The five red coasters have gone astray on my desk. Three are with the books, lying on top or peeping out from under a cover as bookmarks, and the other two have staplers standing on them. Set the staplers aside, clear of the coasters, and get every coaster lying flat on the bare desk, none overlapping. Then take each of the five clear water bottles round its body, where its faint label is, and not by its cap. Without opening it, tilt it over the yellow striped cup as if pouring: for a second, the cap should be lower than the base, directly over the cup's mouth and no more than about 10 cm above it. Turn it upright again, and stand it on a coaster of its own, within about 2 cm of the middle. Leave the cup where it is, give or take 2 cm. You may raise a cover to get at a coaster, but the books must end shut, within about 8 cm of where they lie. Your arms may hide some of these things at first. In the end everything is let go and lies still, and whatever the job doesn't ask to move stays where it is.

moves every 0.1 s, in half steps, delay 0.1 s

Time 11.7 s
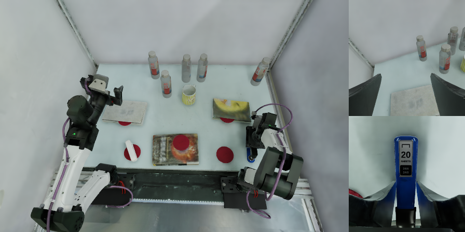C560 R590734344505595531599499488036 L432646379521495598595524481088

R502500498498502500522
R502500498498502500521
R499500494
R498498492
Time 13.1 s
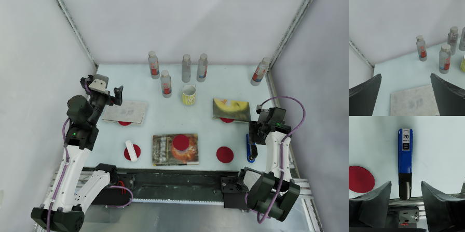C560 R589714341508592538600495492053 L432646379521495598595524481088

R472482502514456470492
R473490506513458466495
R473494516515460464493
R477496525516462462495
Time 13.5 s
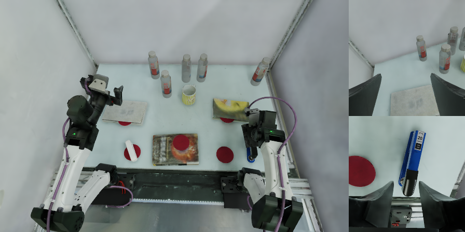C560 R583711340509588546597483514045 L432646379521495598595524481088

R477502538520464461493
R477504546522466460495
R475510555526466460494
R475512563528468459500
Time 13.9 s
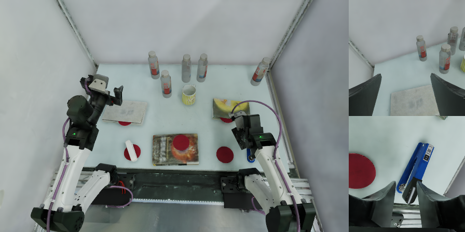C560 R577714343512584553586464536037 L432646379521495598595524481088

R474516567528470461494
R478514566527476465500
R481508563527480472500
R489494552524488480500
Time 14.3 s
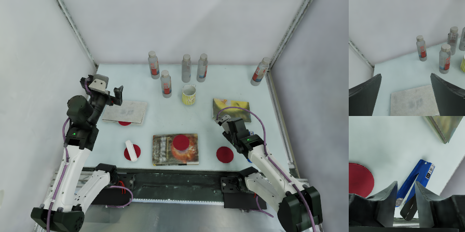C560 R573720348515579559573450547032 L432646379521495598595524481088

R490490547523490485500
R489492541519490486500
R487498536517490486500
R488502531513490485500
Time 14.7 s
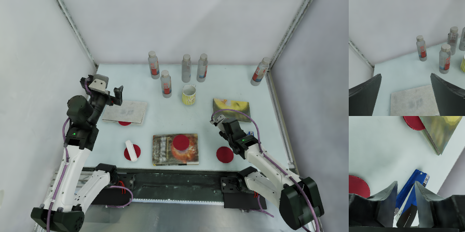C560 R571721353517574565566443548032 L432646379521495598595524481088

R490498531515490486500
R490496531516492488500
R492498528514492489500
R491496524512492491500
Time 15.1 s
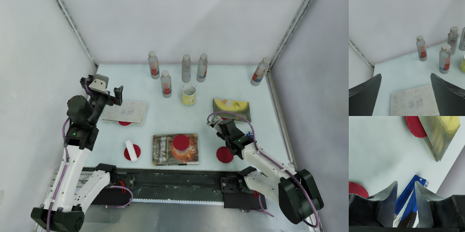C560 R569723355517571568560438550032 L432646379521495598595524481088

R494492520511496494500
R496490517511498495500
R499488515509498496500
R499490513509498496500
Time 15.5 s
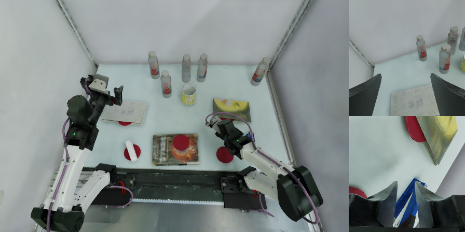C560 R569724356517570569558436550032 L432646379521495598595524481088

R500492510507500496500
R500492510507500496500
R500492508507500496500
R499496504
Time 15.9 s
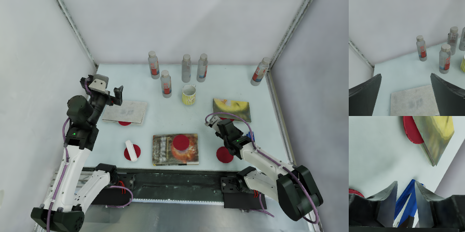C560 R569723357518568571557434549032 L432646379521495598595524481088

hold
hold
hold
hold
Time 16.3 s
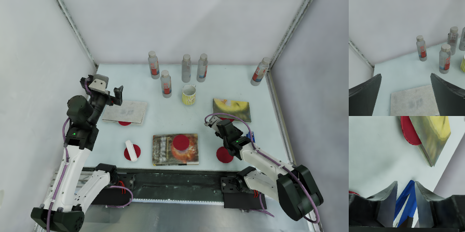C560 R569722358518567572557433548032 L432646379521495598595524481088

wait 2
R492510510502490491500
R482518520506480482500
R476528532509472476500
R472526541514468470500
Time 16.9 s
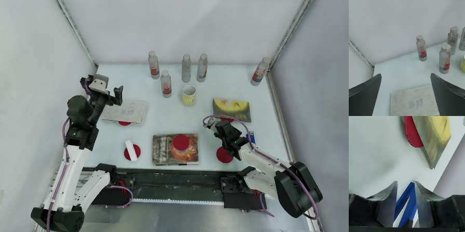C560 R568725358518566573550430551032 L432646379521495598595524481088

R474512549520470471495
R473502553524468470495
R477492554526468470495
R481486553526468470500
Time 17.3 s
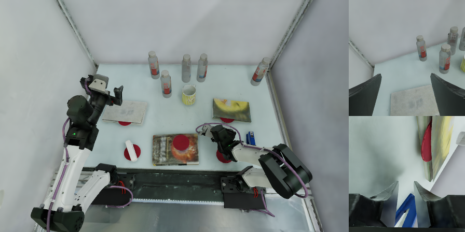C560 R565732363516561578526422556027 L432646379521495598595524481088

R484484559525472472500
R488482566524474476500
R490478555520482488500
R495480552515488495500
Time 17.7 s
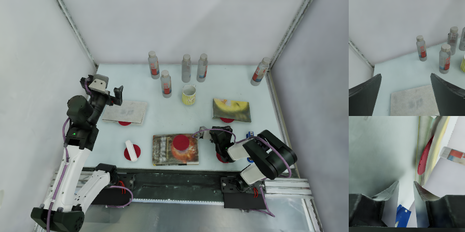C560 R564733369515554583506416553026 L432646379521495598595524481088

R494482546511492502500
R494490546507494505500
R490492539505494505500
R485486544508494507500
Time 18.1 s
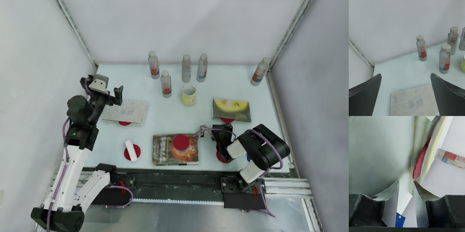C560 R566733372515552584503415552026 L432646379521495598595524481088

R485486542506494509500
R487488544506496509500
R489490543506496509500
R489490541506496507500
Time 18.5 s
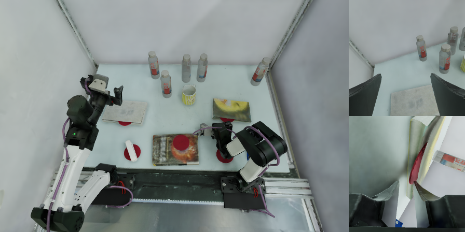C560 R566734375514551585503414551026 L432646379521495598595524481088

R490490537506496507500
R488490529504496507500
R489490525504496507500
R489490523504496507500
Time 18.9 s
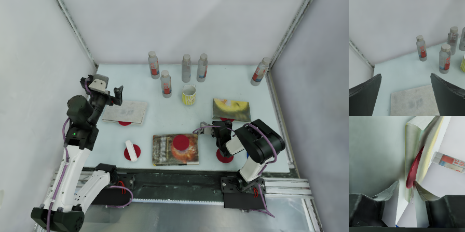C560 R566734377513551585503414551026 L432646379521495598595524481088

R489490523504496507500
R489490523504498507500
R490492521503498505500
R492494512
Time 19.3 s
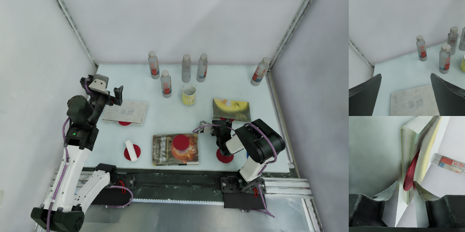C560 R565733379512550586504413550026 L432646379521495598595524481088

hold
hold
hold
hold
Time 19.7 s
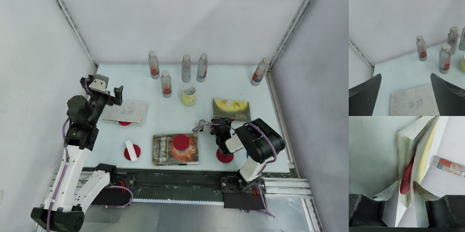C560 R564732380510550586505413550026 L432646379521495598595524481088

R504500499500502500475
R504500499500502500475
R502500500500502500484
R502512491494500499489
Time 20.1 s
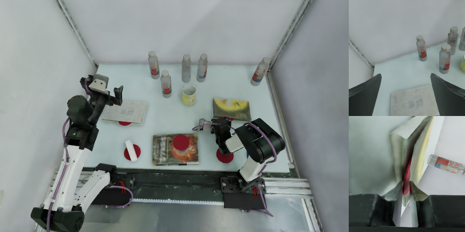C560 R564731381511547587506412547012 L432646379521495598595524481088

R502514491494498499489
R502514491494498499489
R501500484494500499490
R501486475494500499490
R500472461494500499490
R499466449
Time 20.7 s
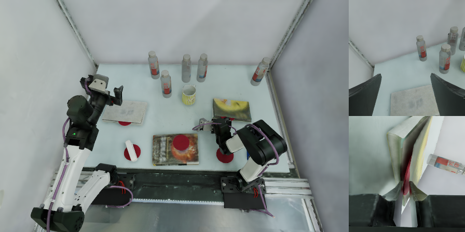C560 R564727380511547588507412547006 L432646379521495598595524481088

R498480435493500497495
R500498426489500496500
R506502433492504493500
R509500455497506495500
